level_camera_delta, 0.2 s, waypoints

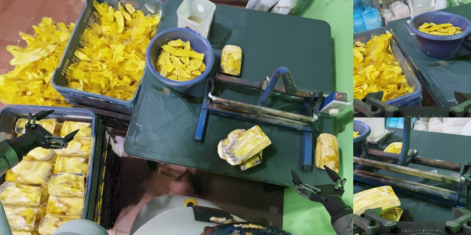R 405 812 119, -12 58 80, 99 3 12, 103. L -342 767 260, 46 59 67, 81 4 -59, 103. Camera 1027, 0 94 33, 100 0 0

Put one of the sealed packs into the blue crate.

L509483507496515511500
